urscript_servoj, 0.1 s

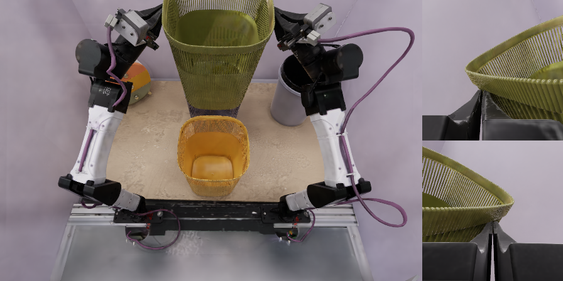R joints 13 83 109 12 -31 -13, 353 -136 654, 54 66 52, 45 -75 48, 0. L joints -17 85 111 12 28 15, 359 122 655, 54 -65 53, -44 -76 -48, 0. Camera -163 13 952, 48 -1 -88, 0 -100 1
servoj([0.2338, 1.4475, 1.9037, 0.2166, -0.5483, -0.2206]) # right
rq_move(255) # right
servoj([-0.2895, 1.4773, 1.9362, 0.2015, 0.4889, 0.2553]) # left
rq_move(255) # left

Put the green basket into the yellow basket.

servoj([0.2818, 1.3445, 1.8300, 0.1083, -0.6015, -0.2384]) # right
servoj([-0.3317, 1.3685, 1.8522, 0.1110, 0.5656, 0.2651]) # left
